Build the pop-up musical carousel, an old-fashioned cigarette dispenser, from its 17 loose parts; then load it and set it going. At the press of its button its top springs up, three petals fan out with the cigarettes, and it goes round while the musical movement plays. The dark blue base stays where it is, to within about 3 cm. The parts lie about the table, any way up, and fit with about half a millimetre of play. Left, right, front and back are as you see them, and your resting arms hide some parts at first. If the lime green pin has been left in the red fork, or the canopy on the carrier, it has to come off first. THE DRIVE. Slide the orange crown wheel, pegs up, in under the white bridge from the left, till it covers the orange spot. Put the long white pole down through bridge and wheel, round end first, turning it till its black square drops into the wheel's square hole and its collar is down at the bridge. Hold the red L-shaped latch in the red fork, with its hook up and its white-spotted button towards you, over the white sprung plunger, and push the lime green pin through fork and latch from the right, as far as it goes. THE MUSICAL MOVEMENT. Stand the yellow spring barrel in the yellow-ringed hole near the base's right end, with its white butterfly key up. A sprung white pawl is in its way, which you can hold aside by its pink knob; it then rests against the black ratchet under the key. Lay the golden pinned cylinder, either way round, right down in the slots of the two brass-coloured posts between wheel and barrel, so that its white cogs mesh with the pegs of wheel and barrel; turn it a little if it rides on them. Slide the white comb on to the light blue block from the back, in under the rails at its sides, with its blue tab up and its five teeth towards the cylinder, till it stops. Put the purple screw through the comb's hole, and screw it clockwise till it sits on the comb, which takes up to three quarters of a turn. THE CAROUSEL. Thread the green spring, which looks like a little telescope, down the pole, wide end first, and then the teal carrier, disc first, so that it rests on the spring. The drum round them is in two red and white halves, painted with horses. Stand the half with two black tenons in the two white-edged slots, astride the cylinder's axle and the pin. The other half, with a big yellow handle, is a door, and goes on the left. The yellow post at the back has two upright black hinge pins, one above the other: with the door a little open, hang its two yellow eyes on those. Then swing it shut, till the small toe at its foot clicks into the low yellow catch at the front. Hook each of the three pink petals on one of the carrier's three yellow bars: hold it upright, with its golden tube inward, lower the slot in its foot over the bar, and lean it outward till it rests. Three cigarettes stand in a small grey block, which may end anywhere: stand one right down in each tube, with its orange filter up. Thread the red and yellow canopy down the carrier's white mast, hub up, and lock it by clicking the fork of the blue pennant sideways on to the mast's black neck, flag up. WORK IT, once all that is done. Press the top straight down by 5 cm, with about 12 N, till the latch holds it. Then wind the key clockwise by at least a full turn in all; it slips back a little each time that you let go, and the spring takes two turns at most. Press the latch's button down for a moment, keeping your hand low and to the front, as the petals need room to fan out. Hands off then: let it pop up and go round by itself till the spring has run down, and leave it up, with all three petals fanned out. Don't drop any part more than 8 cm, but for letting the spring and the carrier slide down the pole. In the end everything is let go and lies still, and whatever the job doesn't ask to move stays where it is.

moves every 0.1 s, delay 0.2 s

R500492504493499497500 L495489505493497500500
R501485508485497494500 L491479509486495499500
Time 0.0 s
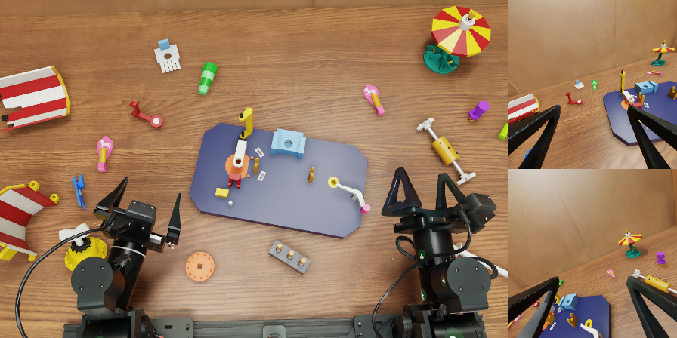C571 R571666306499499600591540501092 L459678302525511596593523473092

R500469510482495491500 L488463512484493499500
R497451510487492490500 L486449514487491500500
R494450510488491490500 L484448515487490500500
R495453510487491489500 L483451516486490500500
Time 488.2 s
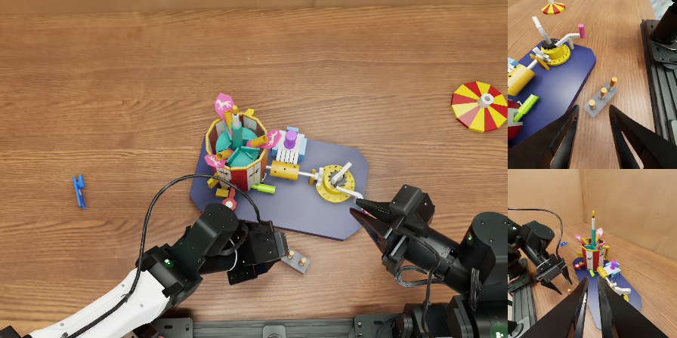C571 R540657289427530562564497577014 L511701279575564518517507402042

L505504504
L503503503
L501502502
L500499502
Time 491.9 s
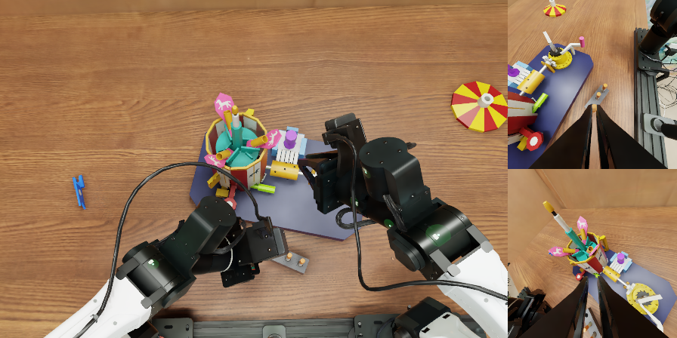C571 R519663311446561559584530546014 L507687277572568516519503402007

R469489516499516506500 L472463493500494496493
R479488512500513505500 L483470498503496496493
R486487509501510505500 L483471499502496496493
R488484507503508505500 L475472497499495498493
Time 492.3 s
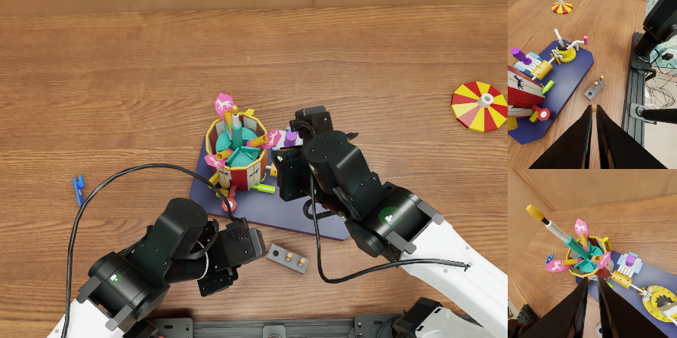C571 R510666315454564562589532533014 L498678274571568519526500403007

R485485506503506505500 L470468497499494498493
R487486505503505504500 L483471499503498496493
R487486504503505504500 L484470504503497496493
R485485503503504504500 L478471508498494498493
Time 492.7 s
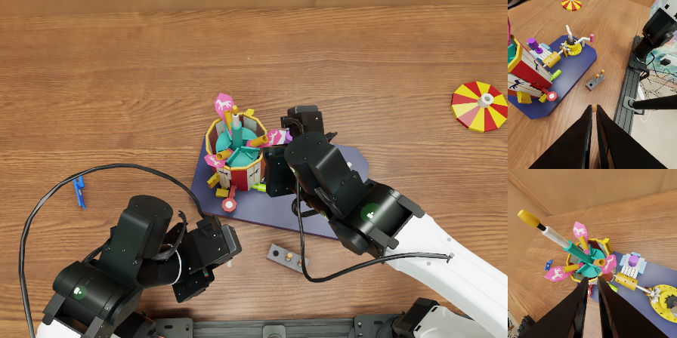C571 R507666316457564564590533527014 L489671272569569521534495406007

R483486503503504504500 L473467513497492499493
R482487503503505505500 L477467520497492499493
R481487503503505505500 L479468525498493499493
R483487503503505505500 L482472525498493499493
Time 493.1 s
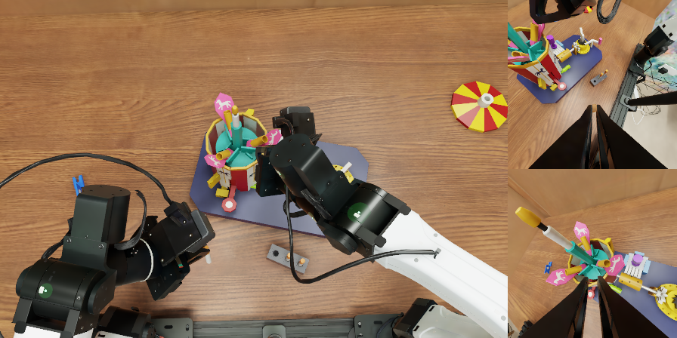C571 R504667316459564565591534524014 L480663275566572523546486412007

R482487503503505505500 L483475529497491499493
R482487502503505505500 L484476532495490500493
R482487502503505505500 L485478531495489500493
R487486502503504504500 L486481533493487501493
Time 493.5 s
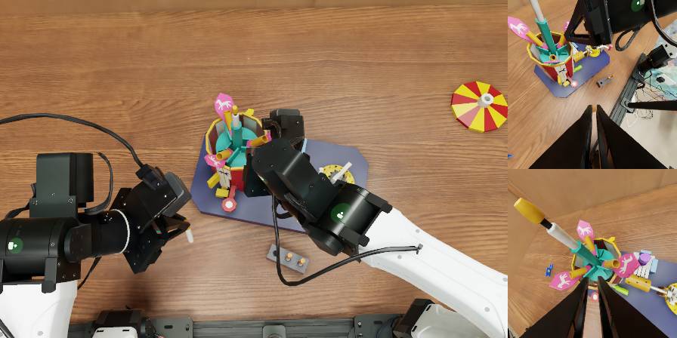C571 R499668316461564566592535520014 L474655284564573524554480418007

R491484503504503504500 L486482534492485501493
R493484503504502504500 L486483535491485502493
R493485502504501504500 L489487537490484502493
R493485501503500504500 L491489540490484503493
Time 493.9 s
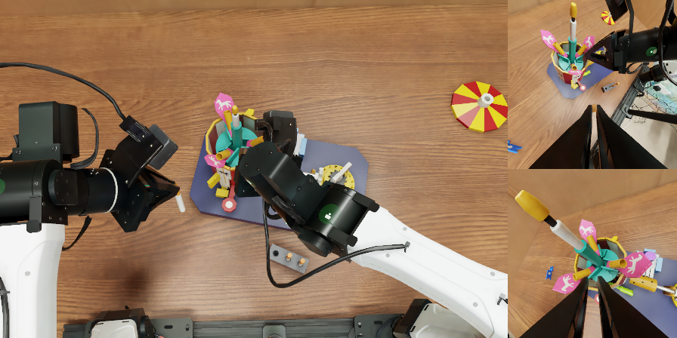C571 R498668317463564568592535517014 L472649296562575524562473426007

R493486501503500503500 L494490541490484503493
R494488501503500503500 L499494541490485503493
R496492500 L503497540491486502493
R499497500 L505499540491486502493
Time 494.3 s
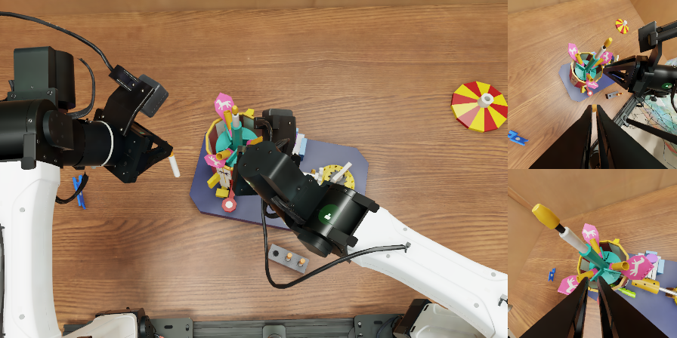C571 R496665317461561569591537518014 L471645311557578525572467438007

R500498500 L503499528494489502493
R500498500 L506501528495490503493
R500498500 L510502533497491503493
R500498500 L515504540496491502493
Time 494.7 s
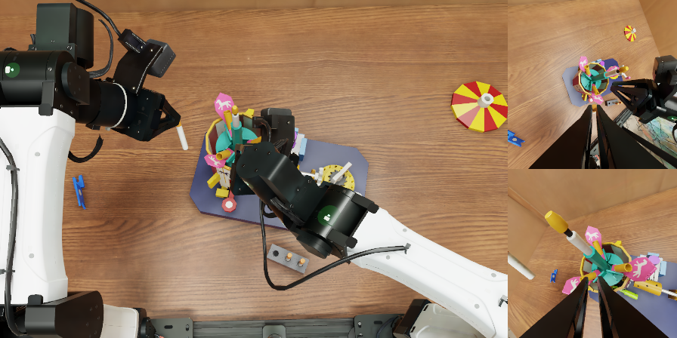C571 R496665317461561570591537518014 L473645321555580523577463448007

L509505528496492502493
L509506528497492503493
L512503532498492503493
L516505538498492503493
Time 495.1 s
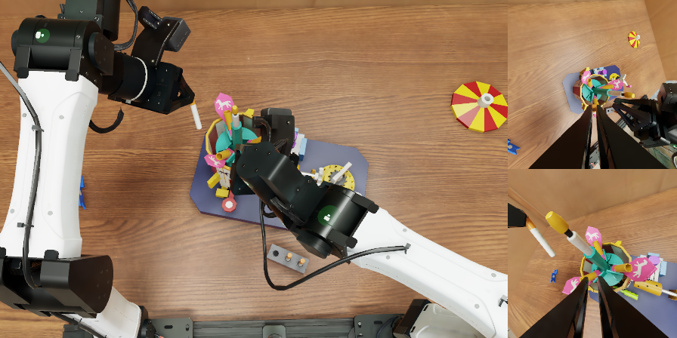C571 R496665317461560570591537518014 L478647331553582522580461454007

L510508528497493502493
L507509523497492502493
L507505522498493503493
L507502519499494503493
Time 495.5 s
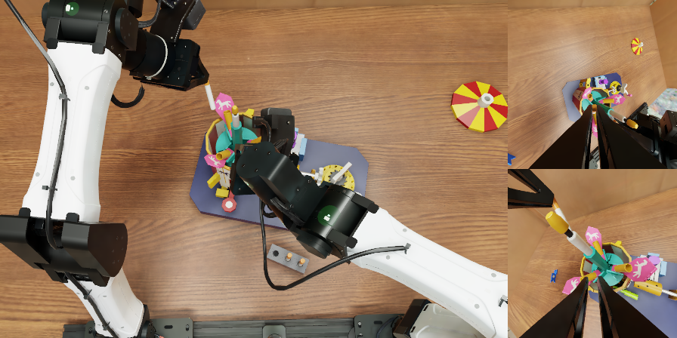C571 R496665317461560570591537518014 L483649341552583522582460459007

L506508514498495503493
L504511511498495502493
L503509509499496502493
L502510506500497502493
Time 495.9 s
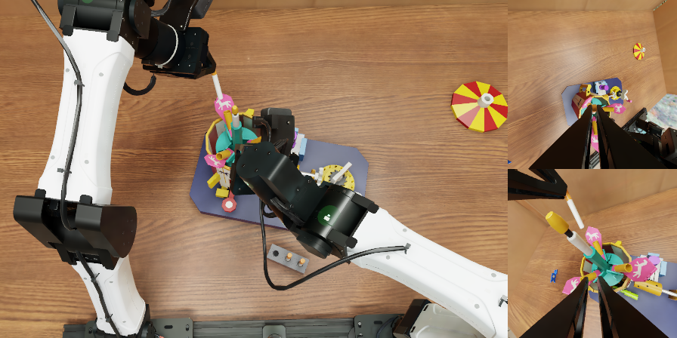C571 R496665317461560570591537518014 L486650346551583523583460462007

L501512503500498503493
L500515499499498503493
L499512496499498503493
L499508494500498503493
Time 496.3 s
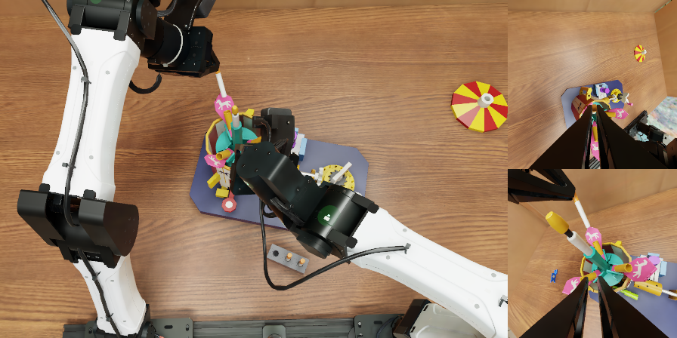C571 R496665317461560570591537518014 L487654348551583523583459462007

L499502494502498502493
L499496494503498502493
L498493495503498502493
L498492496503498502493
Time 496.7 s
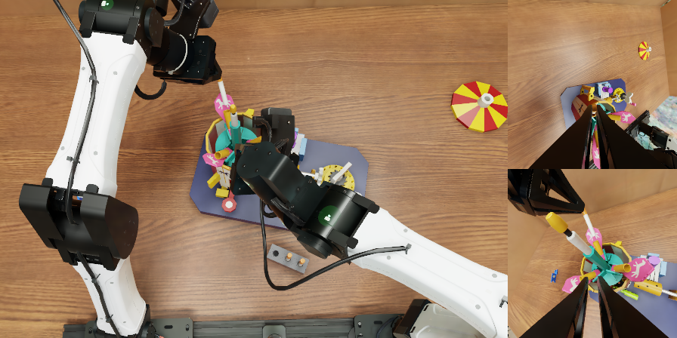C571 R496664317461560570591538518014 L487658347550584521584459463007

L498493496502498502493
L498493496502498502493
L498493496502498502493
L498494497502498502493
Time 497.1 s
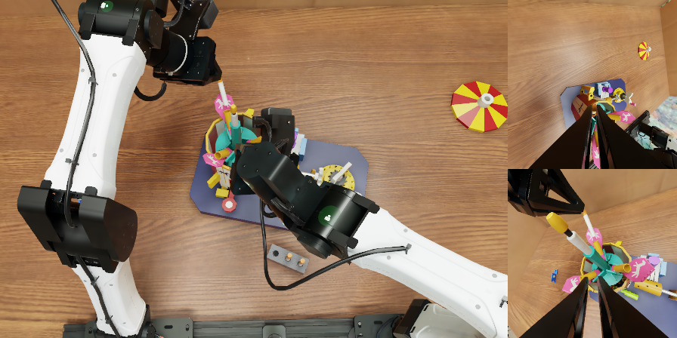C571 R496664317461560570591538518014 L487658347550584522584459464007

L499496499
hold
hold
hold
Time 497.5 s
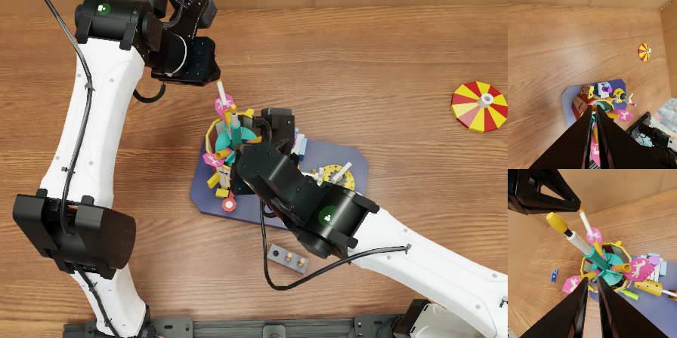C571 R496664317461560570591538518014 L487656346548584524585461464007

hold
hold
L501505500
L501508500501499500493
L500509498
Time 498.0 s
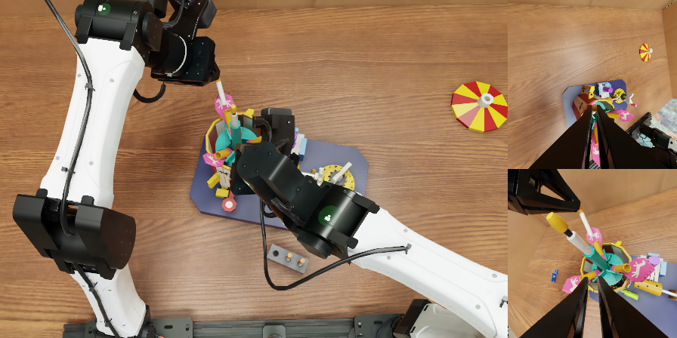C571 R496664317461560570591538518014 L487656346548584525585462464007

L500503496
L500501496
L500502496
L500503495
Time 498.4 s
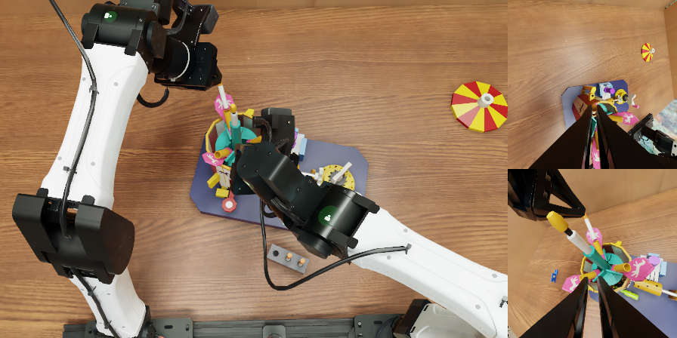C571 R496664317461560570591538518014 L487660346548584525585462465007

L499501497
L499499498
L499499498
hold
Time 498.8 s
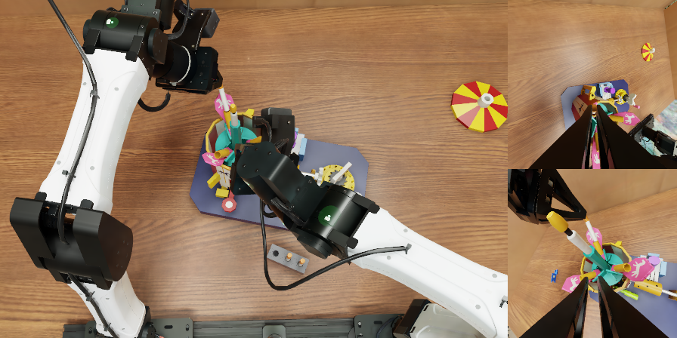C571 R496664317461560570591538518014 L487661345548584525585462465007

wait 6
L500500500
L501501500
L501502499
L501502498
L501504497
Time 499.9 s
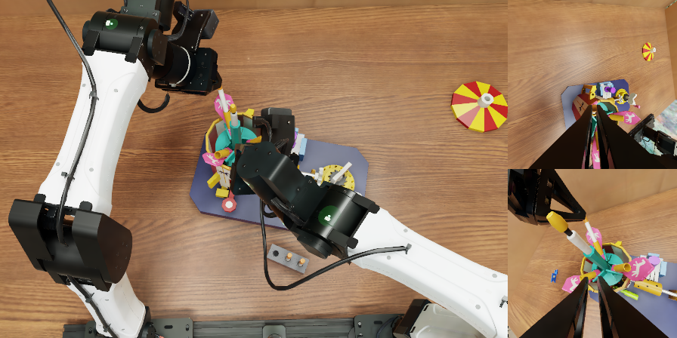C571 R496664317461560570591538518014 L487661345548584525586462465007

L501505498500499500493
L501505497
L501505497
L501505497
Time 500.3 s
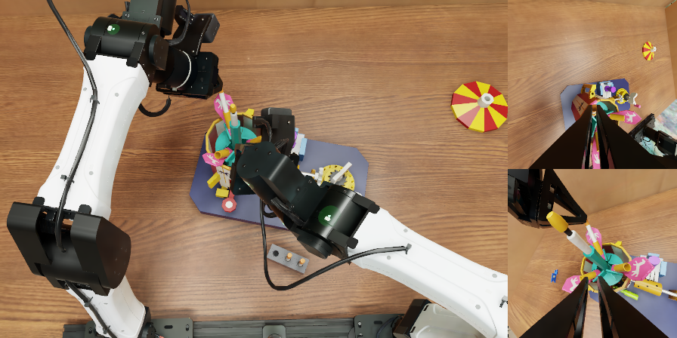C571 R496664317461560570591538518014 L488662343548584526586462465007

L501505498
L501504499
L500502500
hold
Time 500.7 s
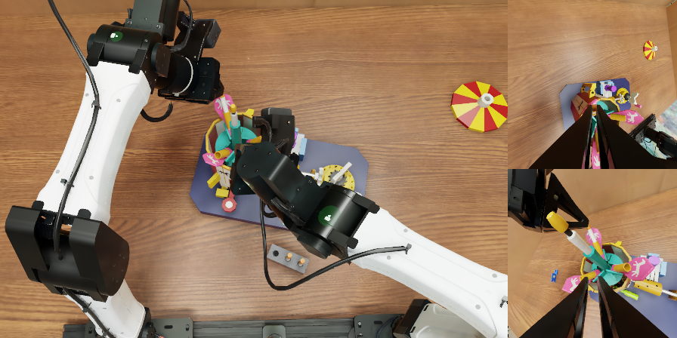C571 R496664317461560570591538518014 L488664342548584526586462465007

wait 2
L500500501501499500514
L500500501500499500510
L500500500500499500506
hold
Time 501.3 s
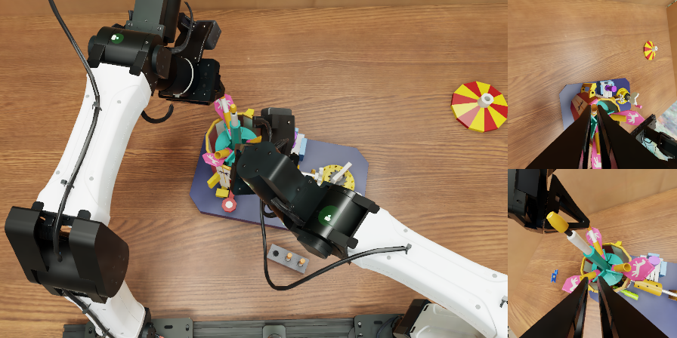C571 R496664317461560570591538518014 L488664342547584526586462466018

hold
hold
hold
R506505492497496496500 L495493498
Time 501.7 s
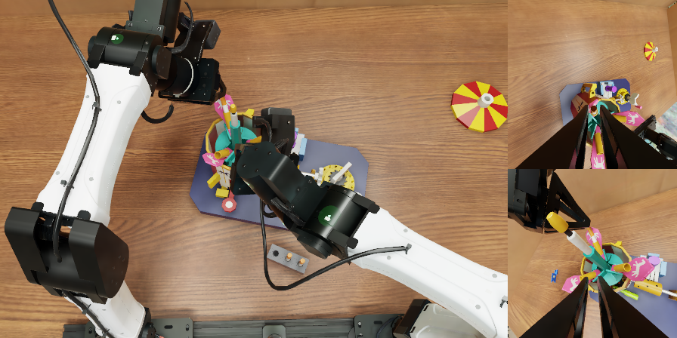C571 R496664317461560570591538518014 L488664342547584526586462466016

R512510484495492492500 L490486496
R517514476494487488500 L483474491
R519518472494484486500 L479461491504501499500
R514520478495487488500 L482462497507501498500
R514525480495488487500 L486470488513501499500
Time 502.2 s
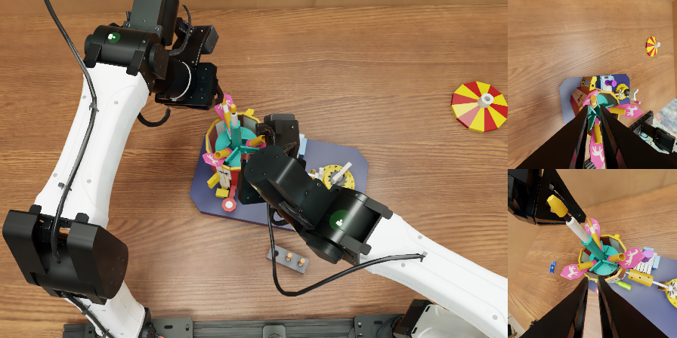C571 R500664310459566563591532525014 L485661338546586522587462469016

R517531479493488485500 L489481475515502499500
R520533477493487484500 L487489464515502500500
R519530476493487485511 L485493461515501501500
R520530475493486485511 L484498462514501502500
